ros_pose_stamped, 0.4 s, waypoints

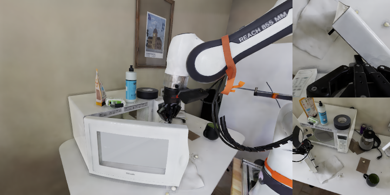R 394 121 291, 8 -2 -100, 23 97 -1, 0. Camera 193 550 544, 57 -77 -28, -79 -61 4
pose: {position: {x: 0.3935, y: 0.1213, z: 0.2913}, orientation: {x: 0.114, y: 0.993, z: -0.008, w: 0.040}}
gripper: {position: 0.0003}

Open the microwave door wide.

pose: {position: {x: 0.3764, y: 0.1663, z: 0.2922}, orientation: {x: 0.114, y: 0.993, z: -0.005, w: 0.034}}
gripper: {position: 0.0000}
